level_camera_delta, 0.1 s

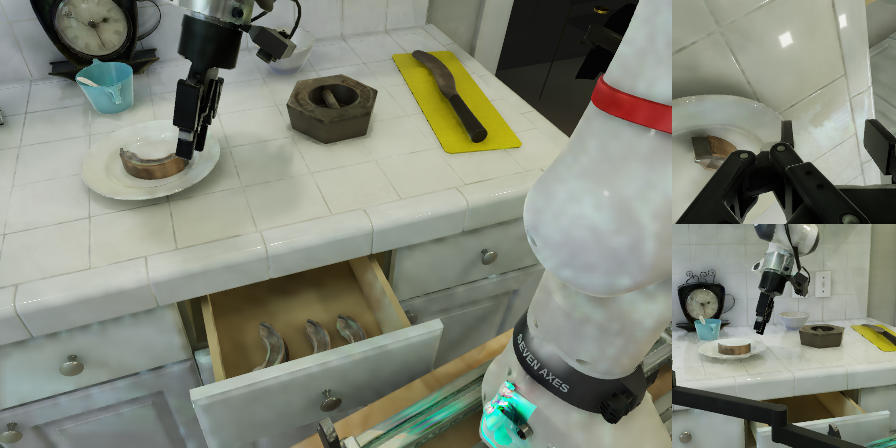R -192 401 575, -25 89 -38, -1 -40 -92, 55. Camera 714, 1 69 73, 100 -1 0

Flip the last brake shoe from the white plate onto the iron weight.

R484502552510475536501
